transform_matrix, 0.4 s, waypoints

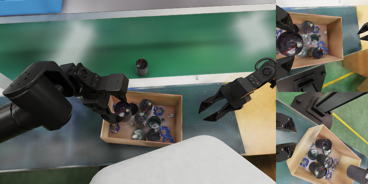R 310 -226 195, -25 55 -80, 91 42 0, 23. L 336 68 236, -12 -47 -88, -97 23 1, 58. Camera 148 28 861, 38 -2 -93, -7 -100 0
right matrix: -0.333 0.909 -0.252 0.310 0.726 0.417 0.546 -0.226 0.601 -0.001 -0.799 0.195; gripper: 0.023
left matrix: -0.197 -0.973 -0.117 0.336 -0.853 0.229 -0.469 0.068 0.483 0.007 -0.876 0.236; gripper: 0.058

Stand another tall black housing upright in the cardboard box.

right matrix: -0.332 0.909 -0.250 0.311 0.727 0.416 0.547 -0.237 0.601 0.000 -0.799 0.195; gripper: 0.022
left matrix: -0.198 -0.973 -0.117 0.336 -0.853 0.230 -0.469 0.068 0.483 0.007 -0.876 0.236; gripper: 0.051
